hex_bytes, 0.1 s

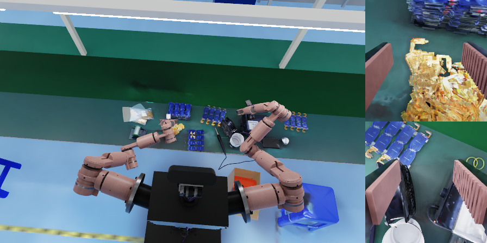R 388 1125 708, -16 87 47, 94 -1 34, 48. L -81 1309 732, 0 82 57, 100 0 1, 61. Camera 1362, 1 87 49, 100 -1 0

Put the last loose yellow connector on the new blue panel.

8008008008008008006737FD8047FE8008008003CE
